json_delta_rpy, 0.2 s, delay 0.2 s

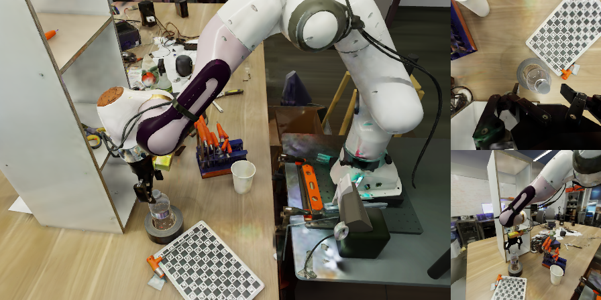R 613 160 201, -17 -1 -99, 0 100 -1, 81. Camera 356 726 943, 7 -71 -70, -100 -9 0

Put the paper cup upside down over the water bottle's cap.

{"arm": {"position": {"x": -3.9, "y": 0.0, "z": 27.3}, "rotation": {"roll": -0.1, "pitch": 0.2, "yaw": 0.0}, "grip": 1.00}}
